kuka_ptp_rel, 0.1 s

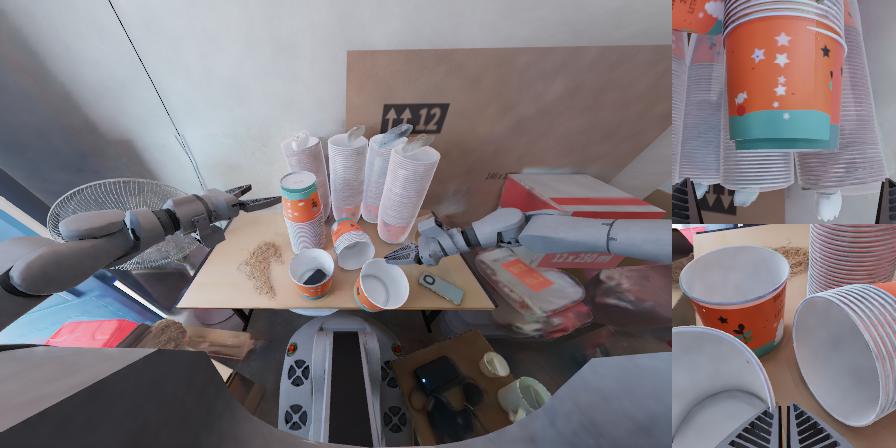R joints 0 -82 -106 -105 50 3 39, 303 -150 169, 18 75 -63, 96 -27 -4, 4. L joints 115 54 -39 -133 120 -23 14, 383 258 392, 84 -48 -26, 50 87 1, 119. Base. Camera -110 22 708, 74 2 -67, 1 -100 -1

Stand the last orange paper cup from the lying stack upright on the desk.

R: PTP_REL {A1 1.75, A2 1.66, A3 0.55, A4 -0.07, A5 0.98, A6 -5.80, A7 -0.11}
R: GRIP(0.1)
L: GRIP(120.0)
